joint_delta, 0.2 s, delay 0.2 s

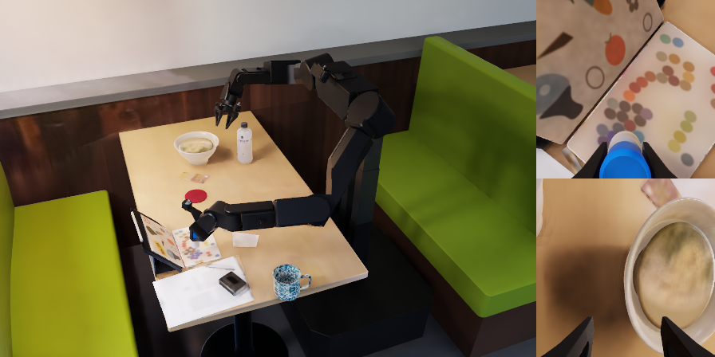R joints 11 66 -16 -99 19 69 -16, 333 -462 146, 45 34 -82, 88 0 48, 45. L joints 49 -22 -37 52 39 -38 -53, 609 158 87, 38 -44 -81, -77 -64 -1, 24. Camera 834 1478 1225, -29 -77 -56, -94 35 0

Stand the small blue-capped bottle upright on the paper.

R500500500500500500500501 L538467524369487534546476
